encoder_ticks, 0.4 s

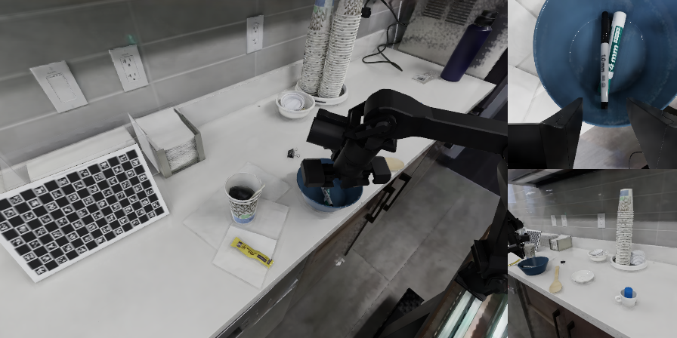R joints 32 113 114 -85 12 66, 351 178 110, 19 -12 -97, -56 -83 0, 38. Camera 177 579 575, 53 -44 -73, -62 -78 2
2412,3339,3348,1079,2186,2793,38

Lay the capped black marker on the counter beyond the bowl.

2404,3341,3352,1070,2183,2807,38
